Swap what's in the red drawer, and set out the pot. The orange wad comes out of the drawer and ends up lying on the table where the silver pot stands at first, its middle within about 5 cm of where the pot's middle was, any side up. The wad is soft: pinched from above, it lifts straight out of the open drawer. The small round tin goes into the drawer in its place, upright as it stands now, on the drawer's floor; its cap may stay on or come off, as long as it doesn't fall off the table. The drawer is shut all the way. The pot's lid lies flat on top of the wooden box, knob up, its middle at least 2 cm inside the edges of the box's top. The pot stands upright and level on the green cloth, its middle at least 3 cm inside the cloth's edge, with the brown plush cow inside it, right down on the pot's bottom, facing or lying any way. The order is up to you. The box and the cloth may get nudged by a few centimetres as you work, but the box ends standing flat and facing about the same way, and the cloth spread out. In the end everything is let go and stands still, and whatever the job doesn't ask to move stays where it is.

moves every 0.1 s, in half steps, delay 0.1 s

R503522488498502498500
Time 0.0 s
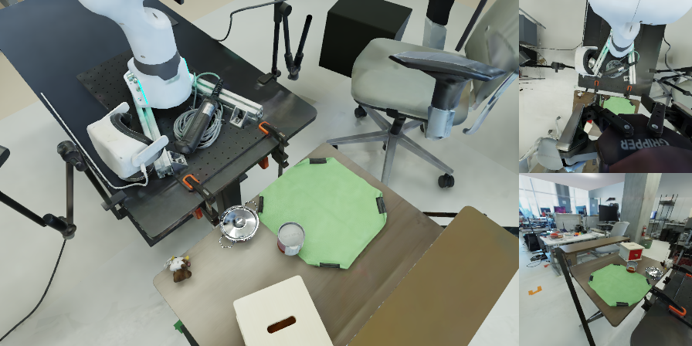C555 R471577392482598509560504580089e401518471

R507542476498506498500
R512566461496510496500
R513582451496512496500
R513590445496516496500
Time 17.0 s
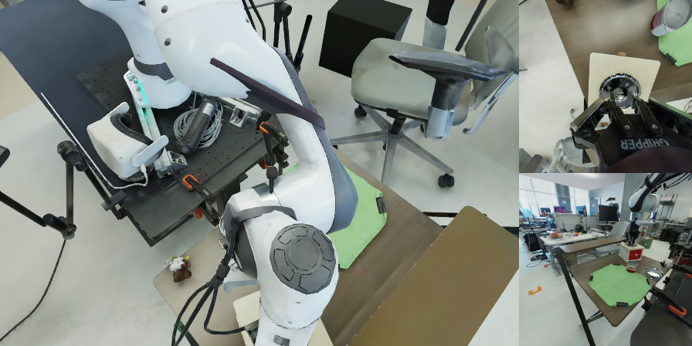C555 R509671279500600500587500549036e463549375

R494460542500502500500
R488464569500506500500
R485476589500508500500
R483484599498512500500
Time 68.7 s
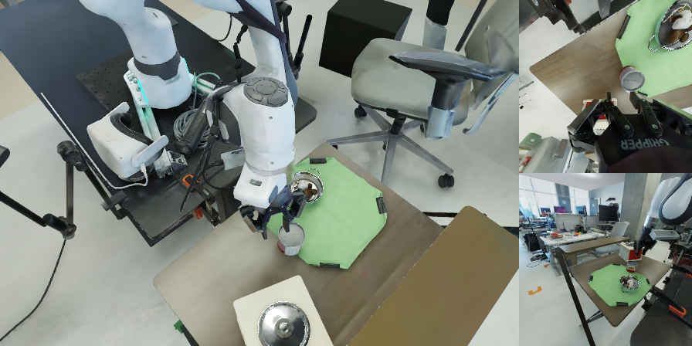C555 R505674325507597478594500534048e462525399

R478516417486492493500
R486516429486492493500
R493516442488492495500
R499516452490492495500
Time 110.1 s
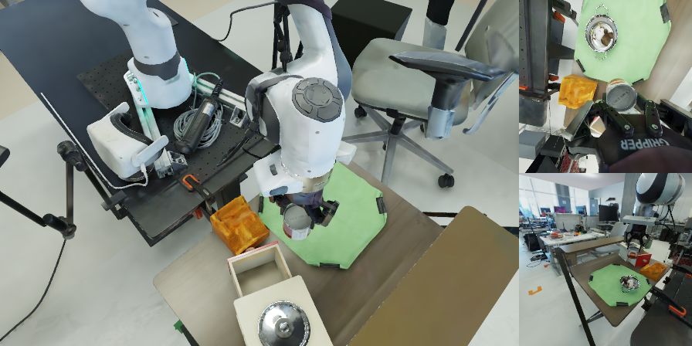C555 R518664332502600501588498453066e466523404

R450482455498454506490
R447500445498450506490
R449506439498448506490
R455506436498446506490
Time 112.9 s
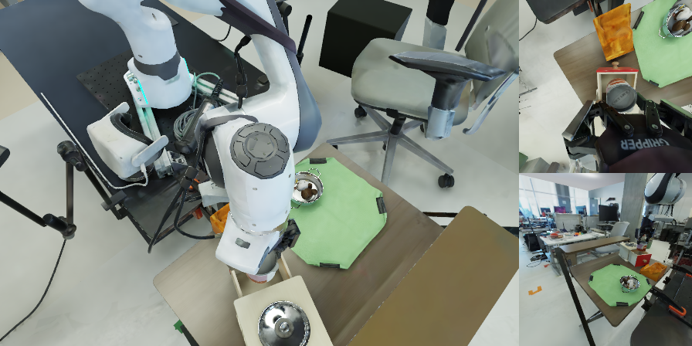C555 R498663308500600500593500537066e457526393

R500496504
R500496504
R498496506
R498496506
R498496506
R498496506
R498496506
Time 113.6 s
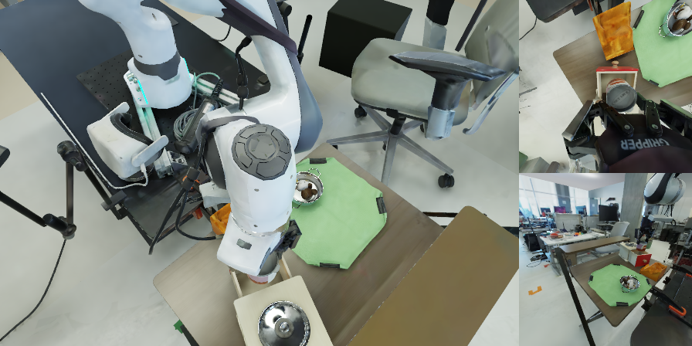C555 R498663307500600500593500536066e457527393

R498496506
R498496506
R498496506
R498498506
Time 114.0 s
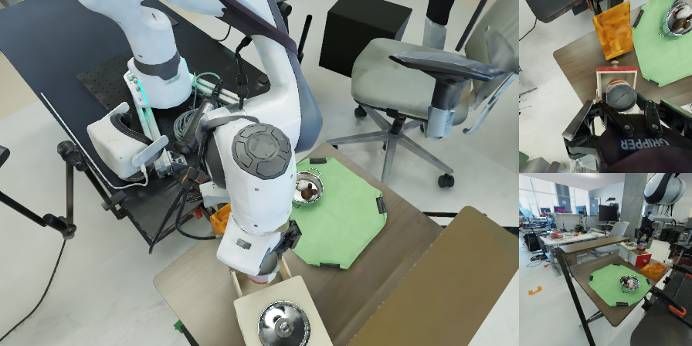C555 R499663307500600500593500536066e457527393

R498498506
R500500504
hold
hold
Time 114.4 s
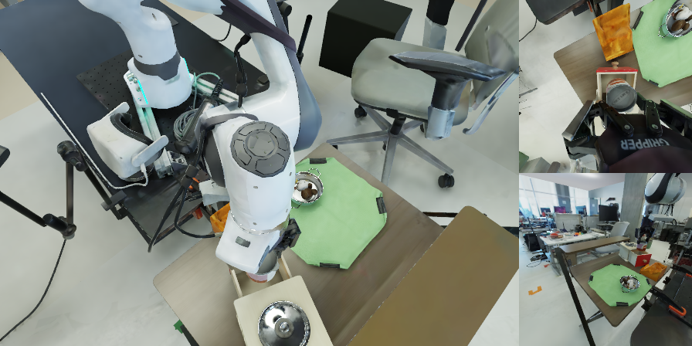C555 R498662308500600500593500536066e457526393

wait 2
R502508494
R503514490
R503526486
R505538484
R505552482
R507562480
R509576476
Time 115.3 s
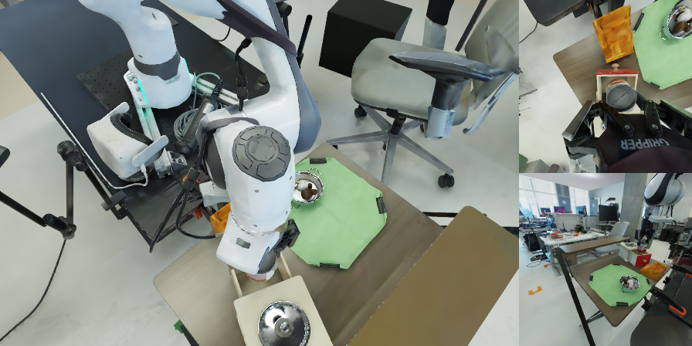C555 R498665309499600501593500536066e458527392

R511584473
R513572473
R513568473
R513560473
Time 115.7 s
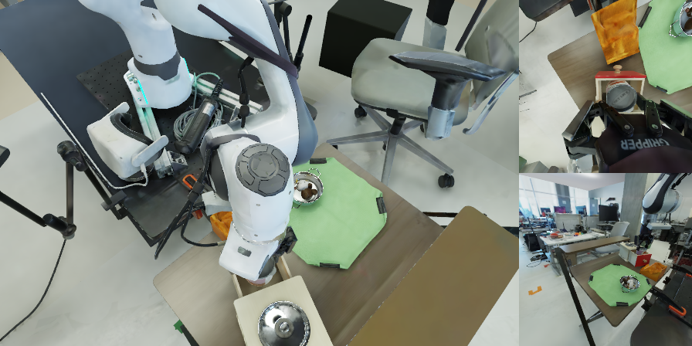C555 R497674309498600501593501536066e460531389

R513556473
R513550473
R513540473
R511536477498502494490
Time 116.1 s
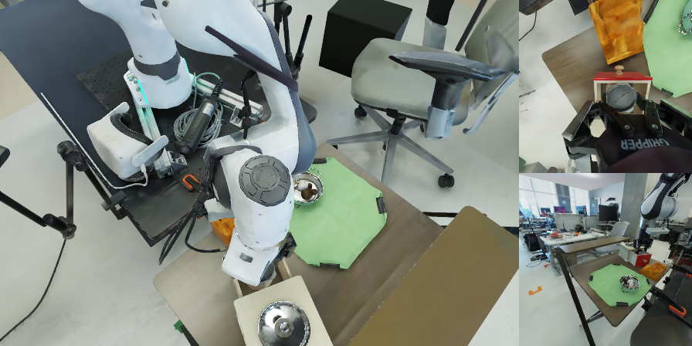C555 R497681309498600501593502537066e462535386

R511534479498502494490
R509534480498502494490
R509534482498502494490
R509536484498502494490
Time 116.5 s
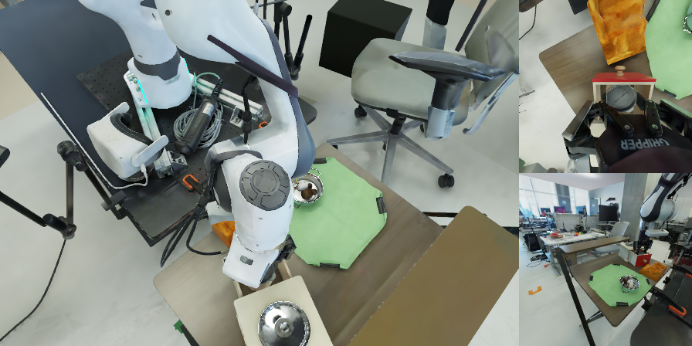C555 R497683310497600501593502537066e463536385

R509532484498502494490
R509528482498502494490
R509524480496502494490
R509520480496504494490
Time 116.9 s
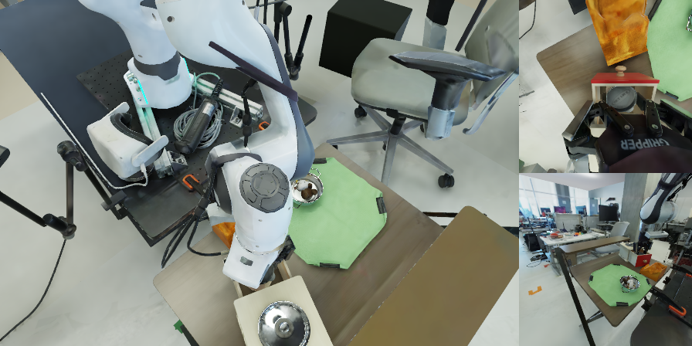C555 R497685310497600501593502537066e463537384

R511518481498504494490
R509518482498504494490
R509516482
R507512486
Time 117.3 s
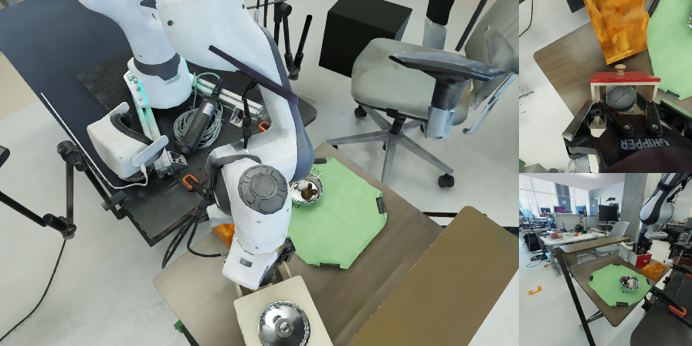C555 R498686309499600501593501535066e463538384

R505508490
R504502494
hold
R500496500
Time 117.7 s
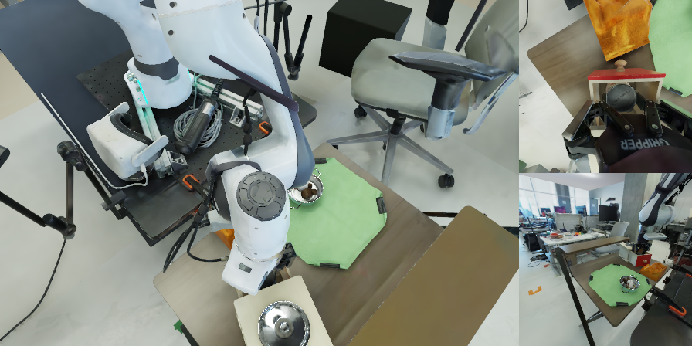C555 R499687307500600500594500534066e463540382

R498496504
R498496504
R498496504
R498496504
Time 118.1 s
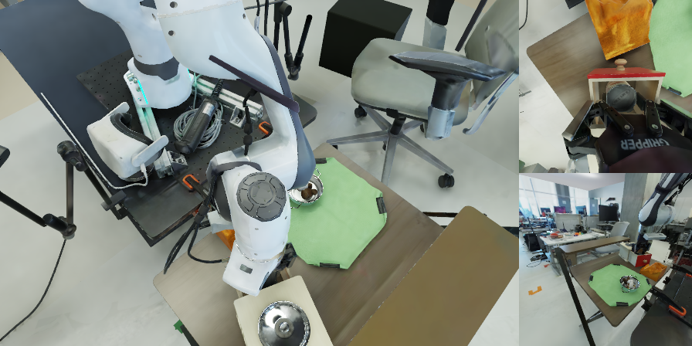C555 R499687307500600500594500535066e463540382

R498496504
R498498504
R498498504
R498498504
R498498504
R498498504
R498498504
R498498504
R498498504
R498498504
R498498504500500502514
R498496504500500502508
R498496504500500502508
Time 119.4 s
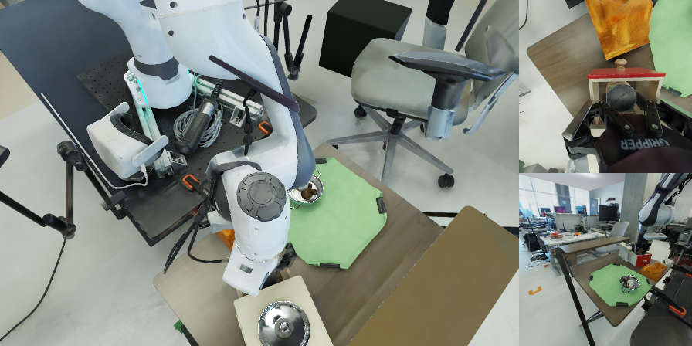C555 R499687307500600500594500535071e463540382

R498496504
hold
hold
hold
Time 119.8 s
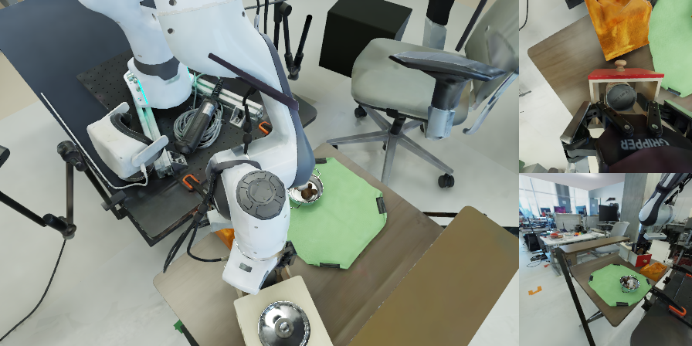C555 R499687308500600500593500535074e463540382

hold
hold
hold
hold
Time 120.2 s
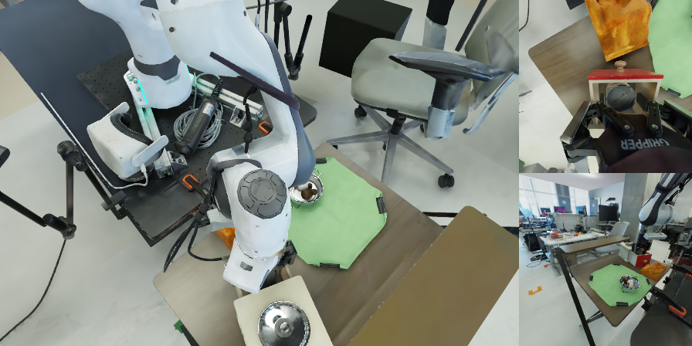C555 R498687308500600500593500536074e464539383

R500476498
R500450498
R495416514496500498494
R488390531492500498494
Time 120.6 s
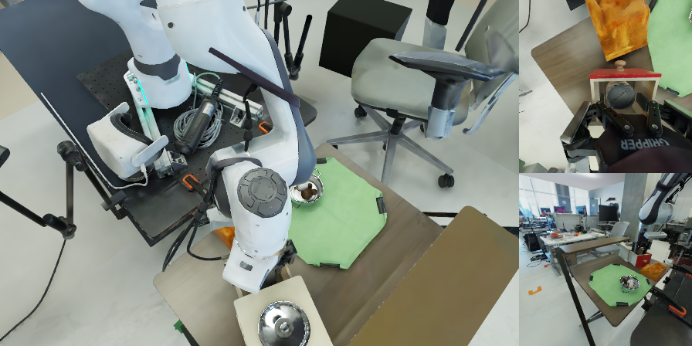C555 R498684307500600500593500536073e463537384

R475410563488500495479
R465440588484500495484
R461472600480500493486
R468492580482500493500
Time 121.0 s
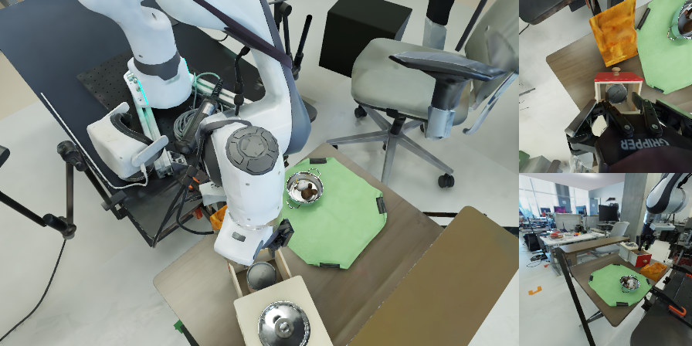C555 R496672314502600496593500536054e459527393

R470518571476500491491
R475536557471502488490
R482540545470502490493
R495546520474502491500
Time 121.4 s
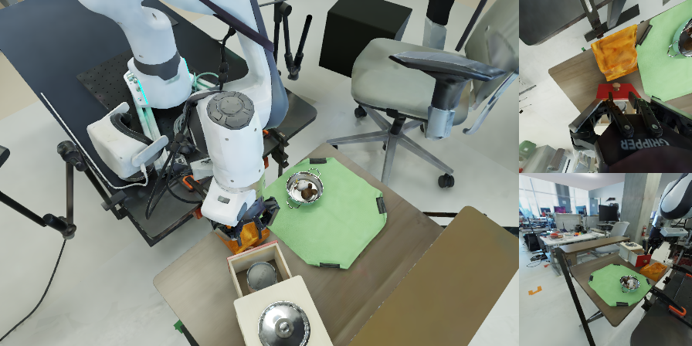C555 R491675326506599486593500536042e457523397

R509548488478500491500
R518540457480500491500
R525536439482502493500
R534534416478502491500
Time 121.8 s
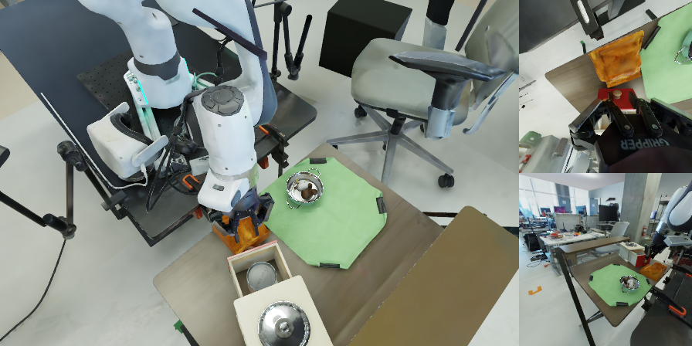C555 R490680328508597477593501536042e460526395

R543532396475502489500
R537530412479502489500
R535534410477502489500
R535534410477502489500
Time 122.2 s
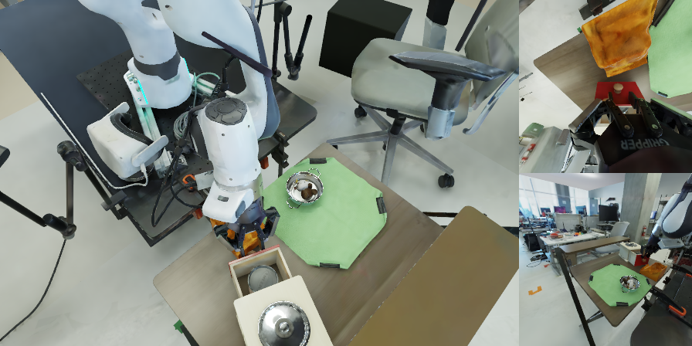C555 R494682319511594469593501536042e463531391

R537532410477500489500
R536530416479500489500
R532528424481502489500
R528526431482502491500
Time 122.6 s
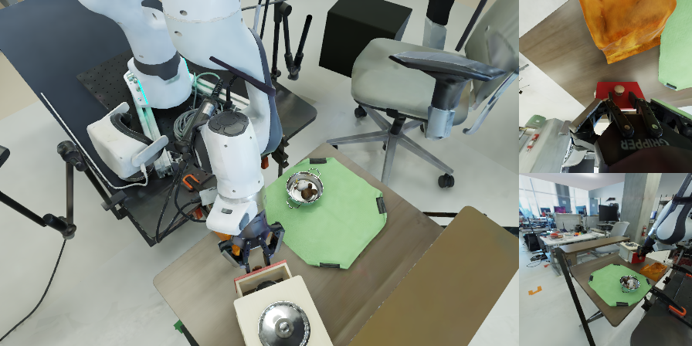C555 R498685309514590460593501536042e466538386

R525522441484502491500
R521518449486502491500
R518516453490502493500
R516514455492502494500
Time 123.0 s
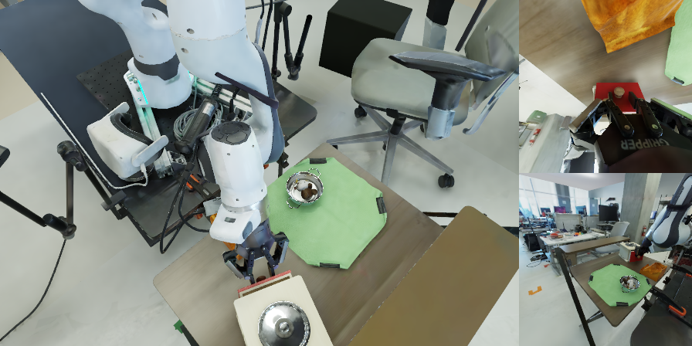C555 R500686304516589456593501536042e468542384

R516512455492502494500
R516512457494502496500
R514512463494500496500
R512514469496500496500
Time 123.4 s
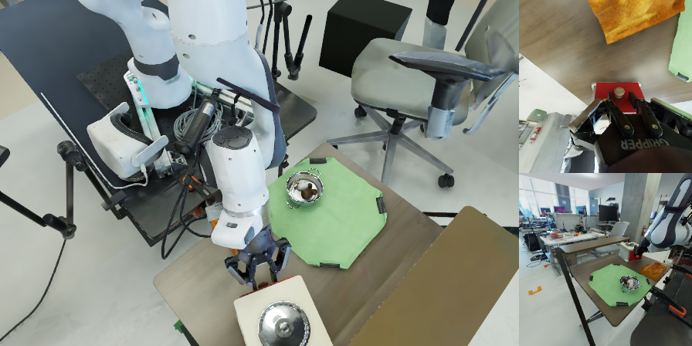C555 R501686301517588455593501536042e468543383

R507514474
R507514476
R507514478
R509512480
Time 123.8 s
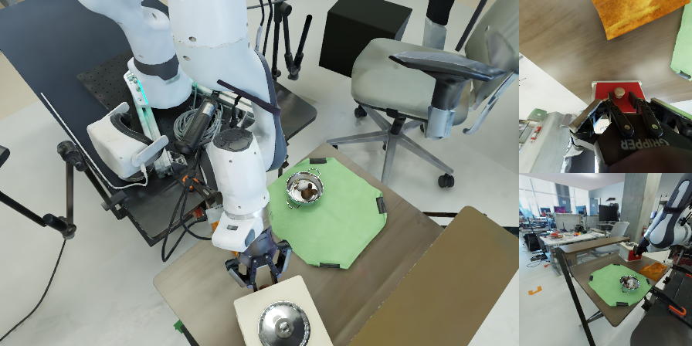C555 R501686300517588455593501536042e468544382

R507512482
R507510488
R504506492
R504500496
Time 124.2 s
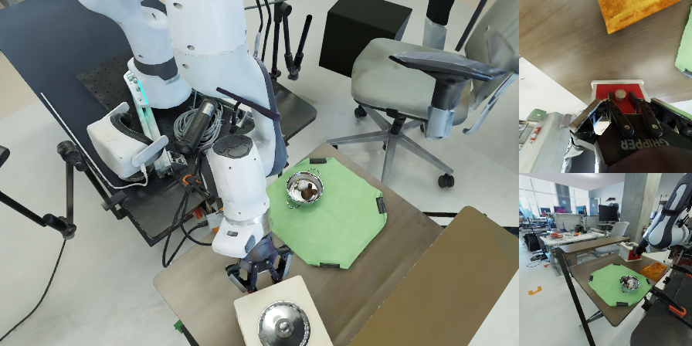C555 R502688298517587455593500536042e468546380

R504496498
R504494500
R502494500
R500494500
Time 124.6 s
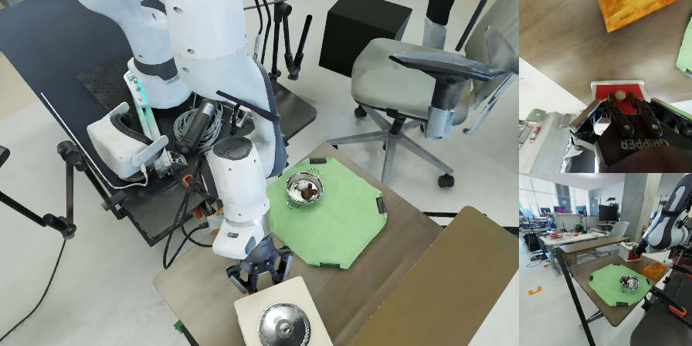C555 R502688298518587454593500536042e468547380

R500496502
R500496502
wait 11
R498498502
R496500502
R496500504
R496500504
R489486517
R484474533
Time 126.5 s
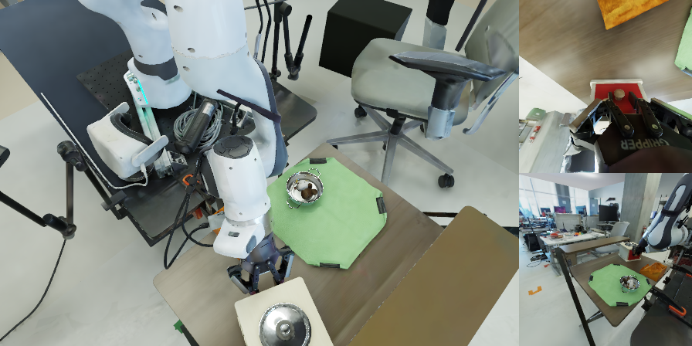C555 R503687298518587453593500536042e468546380

R477444555504502502500
R472418569506502502500
R474388567520502507514
R475370561533502512514
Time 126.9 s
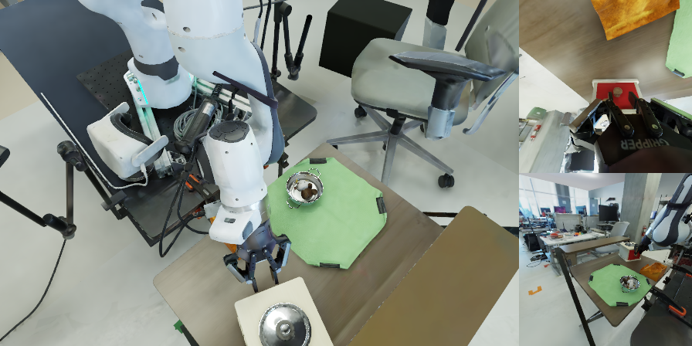C555 R500679304518587455593500537044e465537387

R479360551543504516521
R484356543545502516513
R488382537537500512514
R492412530530500510508
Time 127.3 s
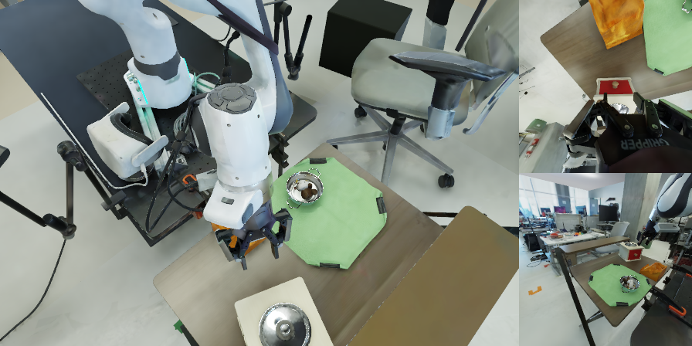C555 R498662309511595470594500535064e458523399

R495454516518498507500
R496486506512496507500
R500506498508496506500
R502512496506496504500
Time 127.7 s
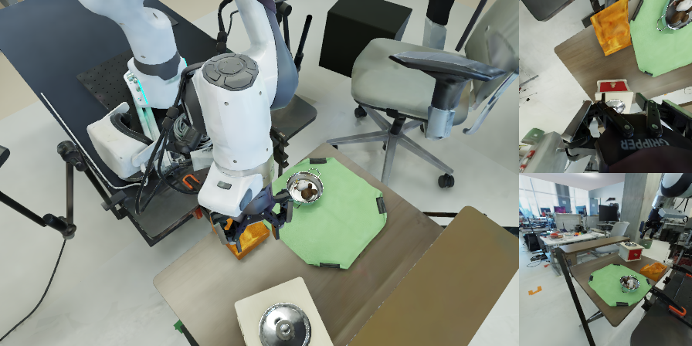C555 R497652312509597479594499534070e452517406

R502510492504496504500
R505508490
R505508488
R505506488
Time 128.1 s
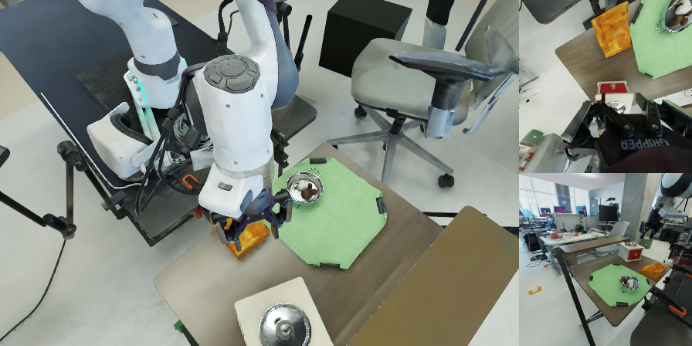C555 R497652313508598480594499534070e452517406

R502506492
R500504496
hold
hold
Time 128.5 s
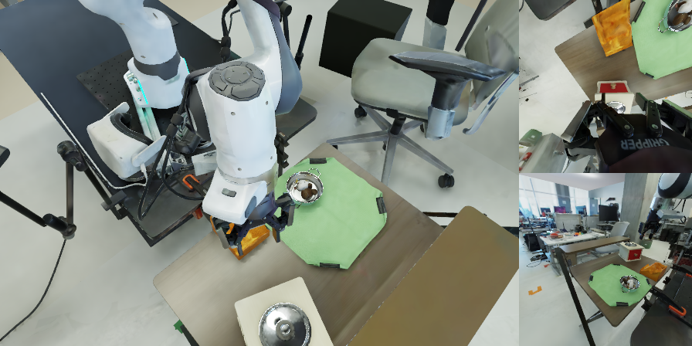C555 R497654311507598481593500536070e454518405

R500496502
R500496502
R498496502
R498496502
R498496502
R500496502
R500496502
R500496502
R500496502
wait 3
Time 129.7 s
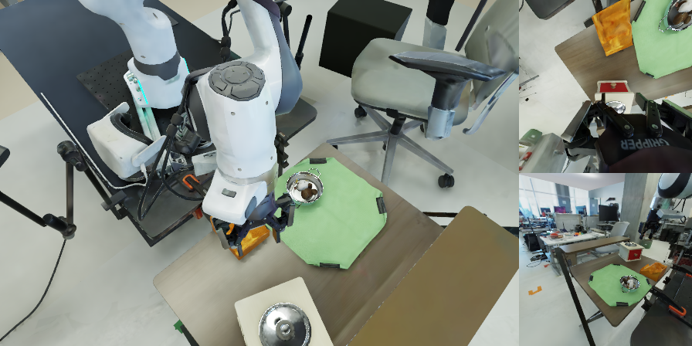C555 R497653311507598481593500536070e454518405

R498500504
R498502504
R498502504
hold
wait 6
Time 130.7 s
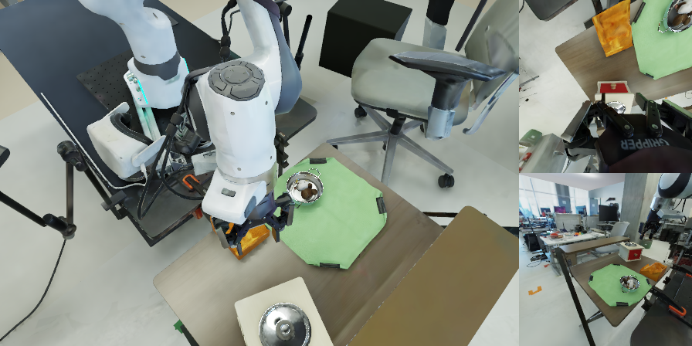C555 R497653312507598481593500536070e453518405

hold
hold
hold
hold
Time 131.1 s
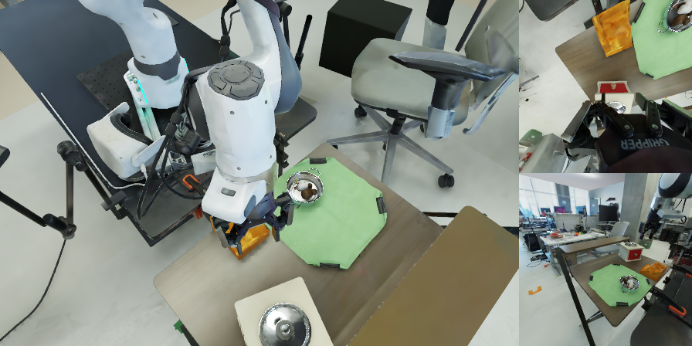C555 R497653312507598481593500536070e453517405

done
